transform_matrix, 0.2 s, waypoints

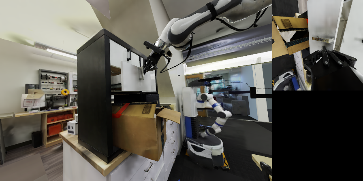R 677 -15 526, 69 -2 -72, 72 0 69, 0. Camera 380 524 370, 57 -82 5, -82 -57 -5
matrix: 0.018 0.722 0.691 0.677 1.000 -0.001 -0.024 -0.015 -0.017 0.691 -0.722 0.526; gripper: 0.000

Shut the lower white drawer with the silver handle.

matrix: 0.002 0.709 0.705 0.736 1.000 -0.001 -0.002 -0.018 0.000 0.705 -0.709 0.529
